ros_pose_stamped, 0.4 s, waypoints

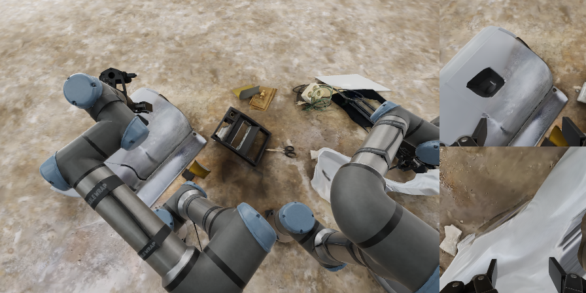R 193 -670 249, -1 4 -100, -89 -46 -1, 64. L 370 316 438, 48 0 -87, 1 -100 1, 88. Camera -118 36 1047, 47 -3 -88, -6 -100 0
right_pose: {position: {x: 0.1931, y: -0.6705, z: 0.2491}, orientation: {x: -0.853, y: 0.521, z: 0.015, w: 0.015}}
right_gripper: {position: 0.0641}
left_pose: {position: {x: 0.3696, y: 0.3164, z: 0.4376}, orientation: {x: 0.968, y: 0.007, z: 0.250, w: 0.001}}
left_gripper: {position: 0.0875}

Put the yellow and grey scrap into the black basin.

right_pose: {position: {x: 0.3372, y: -0.5237, z: 0.2505}, orientation: {x: -0.947, y: 0.319, z: 0.029, w: 0.015}}
right_gripper: {position: 0.0637}
left_gripper: {position: 0.0876}
